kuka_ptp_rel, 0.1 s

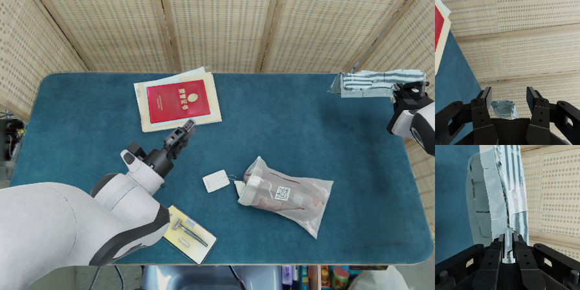R joints -34 31 20 -99 115 166 90, 750 -472 233, 88 7 -47, 47 3 88, 10. L joints -7 12 5 -150 -149 105 40, 569 119 210, 85 -52 1, -5 -7 100, 48. Camera 270 15 871, 36 3 -93, 11 -99 1

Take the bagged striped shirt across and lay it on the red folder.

R: PTP_REL {A1 0.73, A2 -1.82, A3 0.65, A4 -1.81, A5 0.43, A6 0.24, A7 0.00}
R: GRIP(0.0)
L: PTP_REL {A1 -0.60, A2 -0.40, A3 -0.53, A4 -1.16, A5 -1.18, A6 -3.00, A7 3.74}
L: GRIP(54.3)
